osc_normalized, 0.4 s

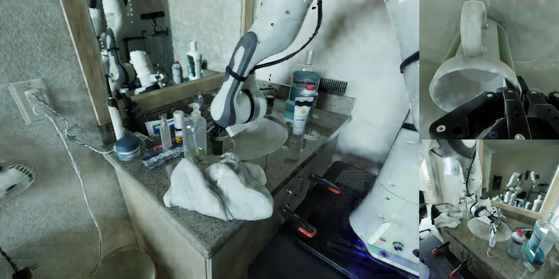R 609 -45 -58, 43 -4 -90, 4 100 -3, 9. Camera 65 528 396, 61 -62 -50, -72 -69 -2

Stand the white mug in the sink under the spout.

[0.014, 0.002, 0.010, -0.001, -0.009, 0.001, -0.10]
